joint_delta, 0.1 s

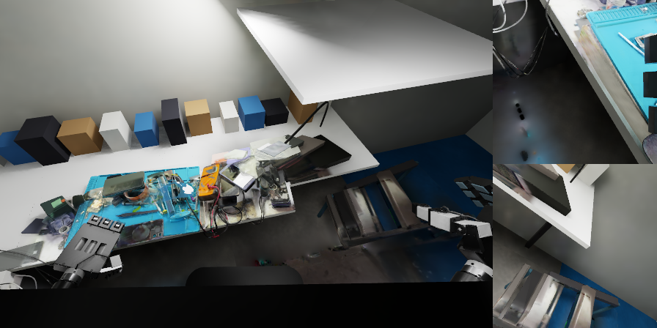R joints 62 -58 -120 -115 81 -109 -57, 296 -490 269, 62 20 -76, -18 98 11, 114, tips -112 -40 144, -161 -174 131, -136 -196 131, -110 -215 123. L joints -22 -114 -122 126 -140 -28 -14, 246 442 28, -22 42 -88, 83 55 6, 80, tips -113 53 139, -134 144 135, -109 164 137, -83 182 130. Torso joints 26. Base. Camera 44 4 760, 63 -2 -78, -2 -100 1

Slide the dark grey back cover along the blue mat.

Rt500500500i500500500m500501500r500500500 L511500521512485520512499t500500500i500500501m500500500r500500500 B500500500
